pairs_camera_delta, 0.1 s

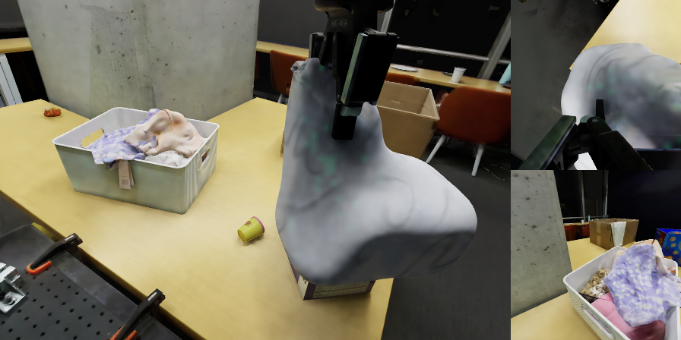R 88 -54 328, -5 90 42, -13 -43 89, 56. Camera 544, 7 -84 -54

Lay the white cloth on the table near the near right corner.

position x=-12 y=+13 z=-7 rotation rx=-1.6 ry=+11.5 rz=+7.6 grip=-39
